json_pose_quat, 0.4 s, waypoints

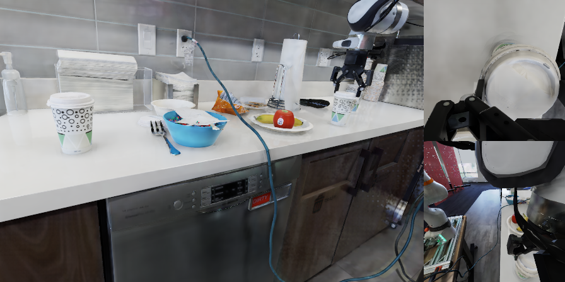R 441 -371 123, -1 1 -100, -97 26 1, 83. Camera 254 735 247, 56 -75 -35, -78 -62 9
{"arm": {"position": [0.441, -0.371, 0.123], "rotation": [0.000, -0.609, 0.793, 0.005], "gripper": 0.083}}

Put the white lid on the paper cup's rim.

{"arm": {"position": [0.442, -0.372, 0.123], "rotation": [0.001, -0.609, 0.793, 0.001], "gripper": 0.066}}
